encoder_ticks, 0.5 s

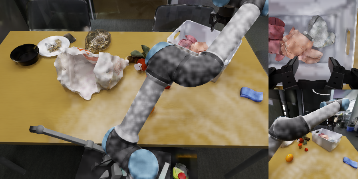R joints -213 -47 28 -75 -91 -4, 725 -315 257, 4 -5 -100, -49 -87 2, 58. Camera -214 -2 852, 61 10 -78, 16 -99 -1
-376,1518,2366,1193,1014,2005,58

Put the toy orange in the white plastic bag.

-283,1294,2690,1060,959,2173,58
